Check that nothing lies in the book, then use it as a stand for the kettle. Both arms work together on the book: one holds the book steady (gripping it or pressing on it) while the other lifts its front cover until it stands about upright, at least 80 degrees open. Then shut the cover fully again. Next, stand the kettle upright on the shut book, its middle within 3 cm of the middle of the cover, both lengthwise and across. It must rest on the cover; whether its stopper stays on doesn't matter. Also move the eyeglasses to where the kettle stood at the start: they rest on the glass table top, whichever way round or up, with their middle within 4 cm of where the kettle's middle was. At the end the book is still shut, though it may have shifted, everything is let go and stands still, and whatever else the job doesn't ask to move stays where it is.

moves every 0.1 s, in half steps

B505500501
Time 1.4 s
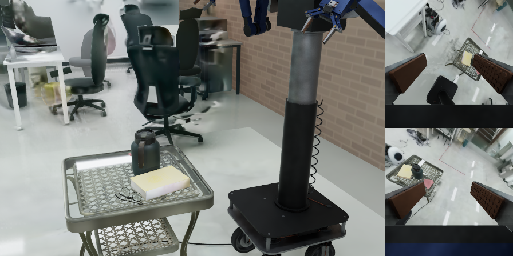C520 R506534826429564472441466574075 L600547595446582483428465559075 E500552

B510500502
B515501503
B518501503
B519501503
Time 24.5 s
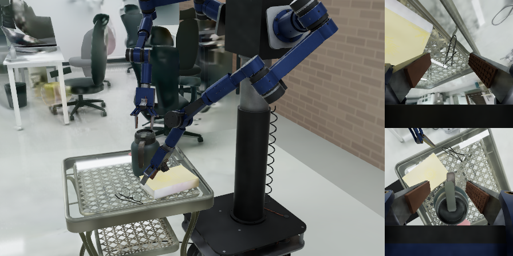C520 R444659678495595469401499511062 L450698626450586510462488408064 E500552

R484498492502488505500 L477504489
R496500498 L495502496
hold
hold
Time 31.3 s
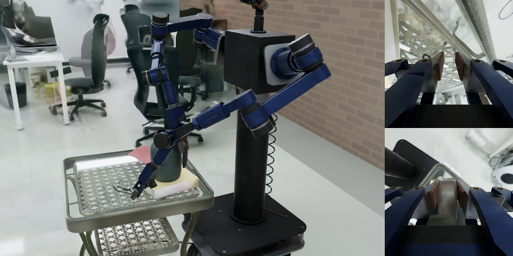C520 R491671648524595480446496416026 L437717627449585511459487410018 E500552

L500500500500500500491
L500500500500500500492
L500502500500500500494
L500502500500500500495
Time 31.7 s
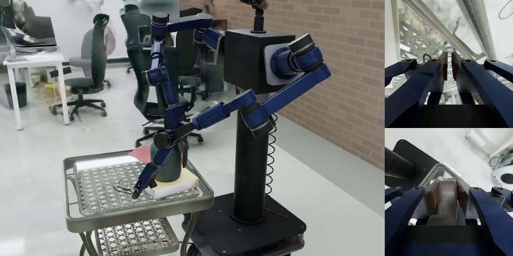C520 R491671648524595480446496416026 L437717627449585511458487410005 E500552

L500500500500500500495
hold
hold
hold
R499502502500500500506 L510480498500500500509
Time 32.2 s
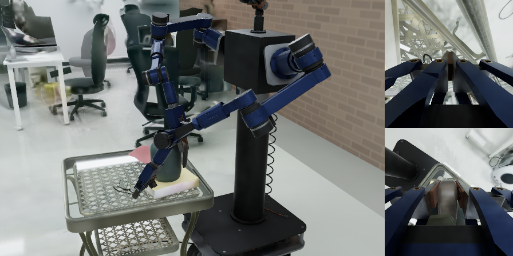C520 R491671648524595480446496416026 L438716627449585512458488410000 E500552

L521458497500500500509
R500500500500498500514 L521448497500500500517
R498500499500498500507 L520446501500500500512
R497496501500500500514 L507460512513502502524
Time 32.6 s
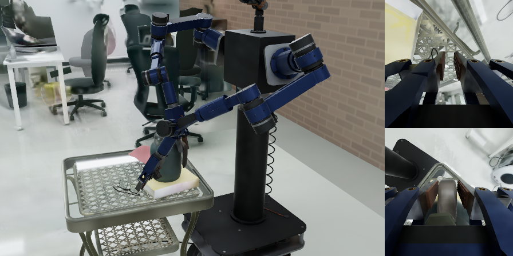C520 R490671648524595480446496416035 L442706628449585514458490410018 E500552

R496490503500500500509 L499478521523502502518
R492470507500500500512 L494492526529500500529
R486450511500500500508 L490498535529500499520
R476428522500500500515 L488502534528498498527
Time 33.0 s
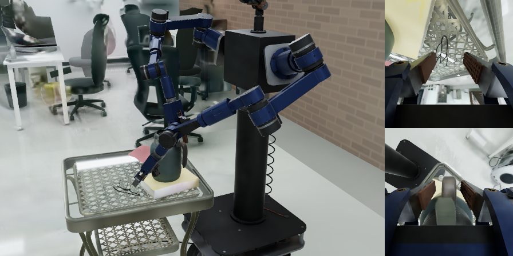C520 R488664651524595481447496415048 L440703635449580531457507410052 E500552

R469414532500500500512 L489502532527498500517
R462440566500500500508 L498504519515498501511
R460470598 L501504503
R458490611
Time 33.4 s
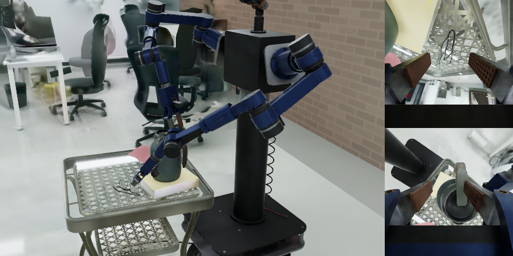C520 R483653664525595481448497415056 L439703638449577538458515411064 E500552

R457498612
R458500615
R458500615
R458502615
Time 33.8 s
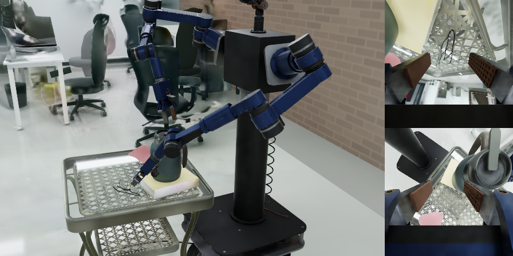C520 R474653691525595481447497415056 L439703638449577538458515411064 E500552

R458502615
R462500606
R466500599
R472500577
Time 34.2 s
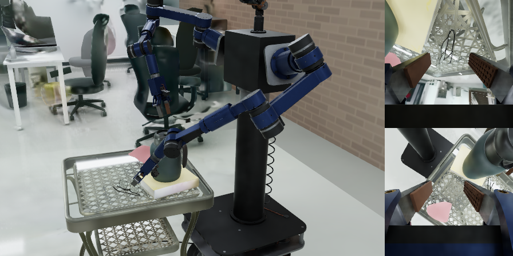C520 R466653712524595481447496415056 L439703638449577538458515411064 E500552

R478502560
R490502531
R497500507
hold
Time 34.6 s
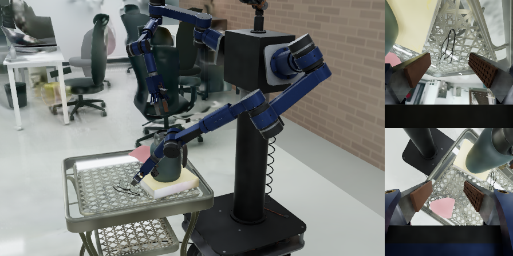C520 R464653718524595480446496416056 L439703638449577538458515411064 E500552

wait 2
L496516509498500499500
L490530515496502498500
L482540524
L476548526498500499500
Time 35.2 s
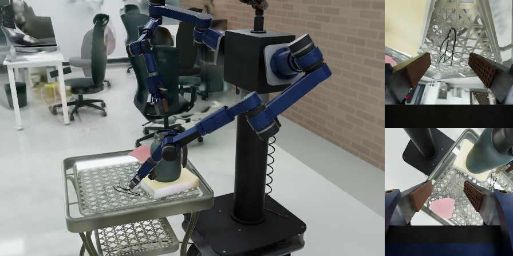C520 R464653718524595480446496416056 L435710641449578536457514411064 E500552

L481542526
L483532521
L487524514501500498495
L491520514501500498495
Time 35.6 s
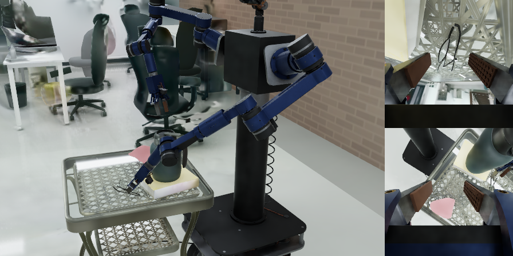C520 R464653718524595480446496416056 L432716644450578536457514411062 E500552

L494512508500500500495
L500504504500500500491
L502500501500500500495
L500500500500500500491
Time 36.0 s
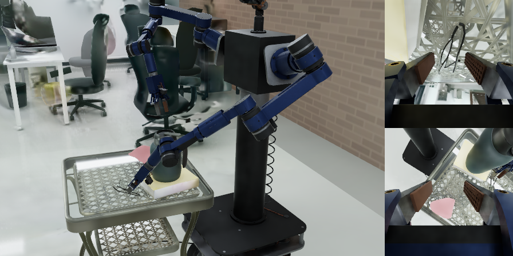C520 R464653718524595480446496416056 L432717645450578536457514411053 E500552

L500502500500500500491
L500502500500500500495
L500500500500500500491
L500502500500500500491
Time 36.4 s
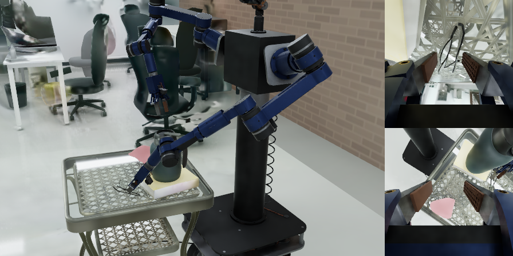C520 R464653718524595480446496416056 L432717645450579536457514411041 E500552

L500502500500500500491
L500500500500500500491
L500500500500500500491
L500502500500500500491
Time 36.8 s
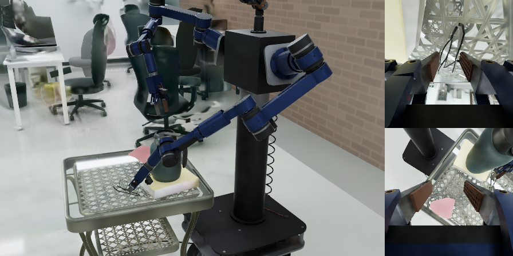C520 R464653718524595480446496416056 L432717645450578536457514411035 E500552

L500502500500500500495
L500500500500500500495
L503476495500498500495
L505454489500496500506
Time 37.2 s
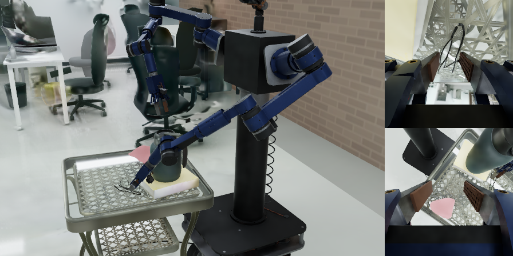C520 R464653718524595480446496416056 L433716646450579536458515410035 E500552

L503426479499496502500
L506410478499494502500
L508402475497494501500
L509400476497494501500
